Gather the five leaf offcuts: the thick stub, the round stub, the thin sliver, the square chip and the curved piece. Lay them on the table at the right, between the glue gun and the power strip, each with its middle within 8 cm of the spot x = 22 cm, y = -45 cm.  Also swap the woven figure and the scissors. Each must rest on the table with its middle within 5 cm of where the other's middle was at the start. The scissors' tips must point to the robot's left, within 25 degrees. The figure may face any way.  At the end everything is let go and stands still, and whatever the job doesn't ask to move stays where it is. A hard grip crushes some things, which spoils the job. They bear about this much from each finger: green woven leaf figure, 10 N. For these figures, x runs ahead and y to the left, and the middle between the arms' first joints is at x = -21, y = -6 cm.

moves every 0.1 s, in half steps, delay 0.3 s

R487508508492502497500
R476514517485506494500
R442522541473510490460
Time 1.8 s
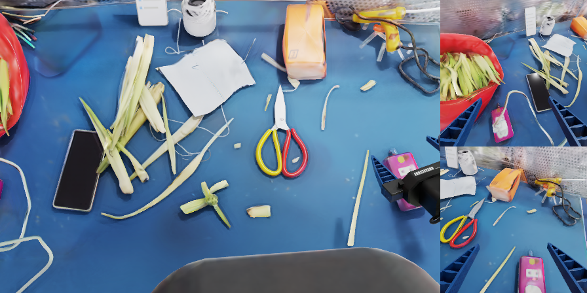C570 R581661308476559577594495533101e591647198 L398636293525560576595497470101e397625188

R420534556461514489460e578474676
R396534573455512490460e640376740
R404550572444514483476e606312786
R407558579434522479489e511302798
R422556591430530477500e418326772
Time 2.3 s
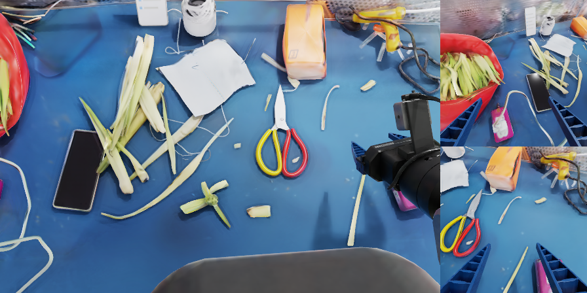C570 R569668316486577562597500523062e597645222 L398636293525560576595497470101e397625188

R429546598434534479500e354364721
R424532603440536484500e304398674
R431518584455528492500e317428617
R440510561466520496500e335442577
R463500537482512498500e396462541
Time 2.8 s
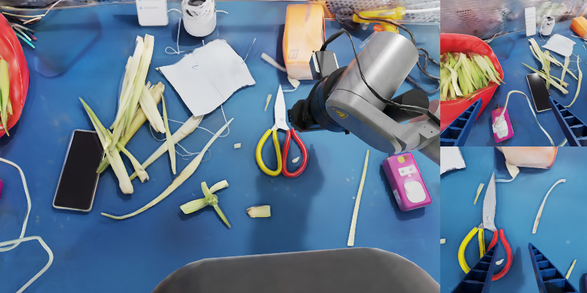C570 R546683329496598519600502510045e596617271 L398636293525560576595497470101e397625188

R484494518496506497500e456482514
R497498504
hold
hold
hold
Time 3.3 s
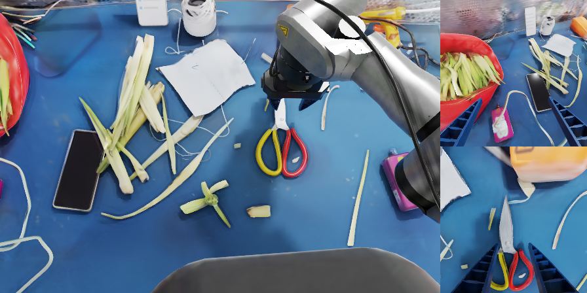C570 R538686339501600501600499498045e571608286 L398636293525560576595497470101e397625188

R492512499500498502500
R484524496
R487532492
R489534492498498500500e486498502
R497526496e489492505
R506514503
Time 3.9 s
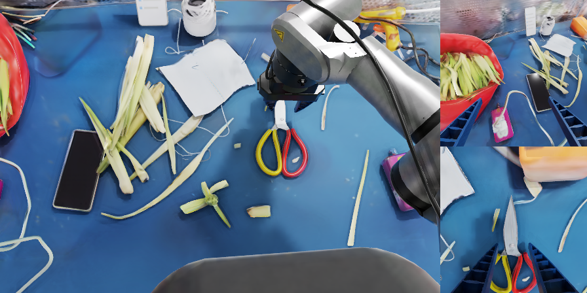C570 R535688339500600501600501499045e570609285 L398636293525560576595497470101e397625188

R502510502
R500508500
R502506500500500500460
R502504498500500498460e500492502
R502504498500500498470e500492502
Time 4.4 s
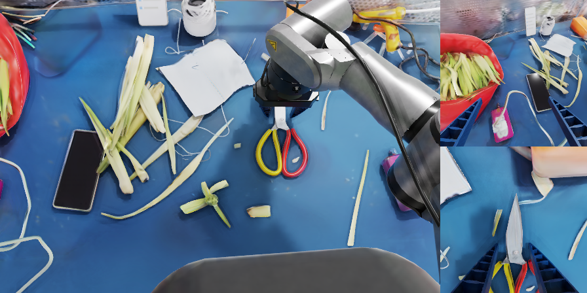C570 R534693338500600500600500499045e568609286 L398636293525560576595497470101e397625188

R504500501500500498476
R504500503500500500476
R502500500500500500476
R502488498
R500474500
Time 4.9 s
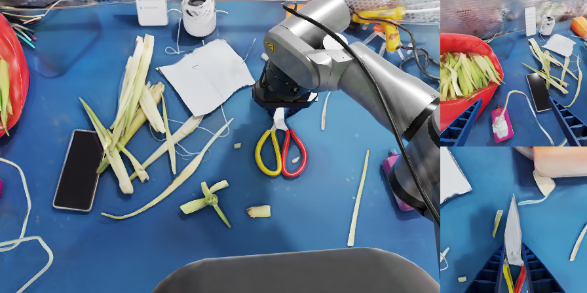C570 R534694338500600501600500500025e568608286 L398636293525560576595497470101e397625188

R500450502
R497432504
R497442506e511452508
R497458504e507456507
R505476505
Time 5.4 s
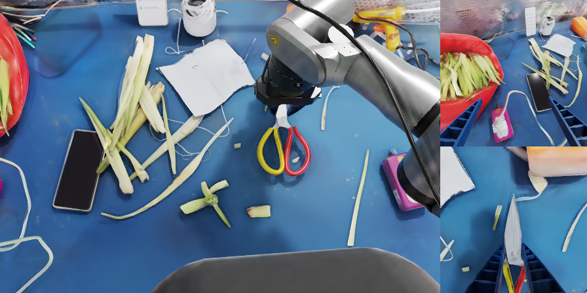C570 R535687337501600500600499499025e570605286 L398636293525560576595497470101e397625188

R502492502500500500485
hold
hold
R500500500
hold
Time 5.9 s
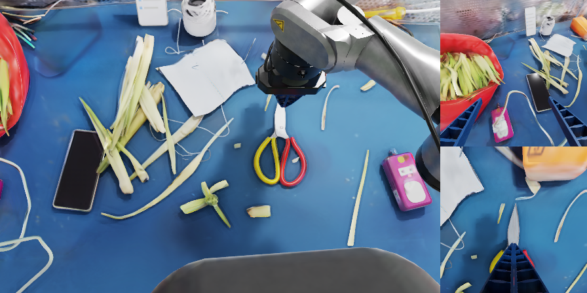C570 R535680338500600501600500499000e571599288 L398636293525560576595497470101e397625188

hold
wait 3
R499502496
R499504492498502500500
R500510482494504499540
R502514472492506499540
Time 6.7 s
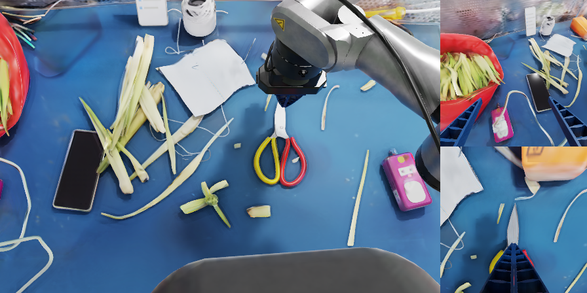C570 R534680338500600500600500500000e571599288 L398636293525560576595497470101e397625188

R498516467492506501533e504488501
R500516470490504501513e504484503
R510508485494502497500
R503506490
R499504494
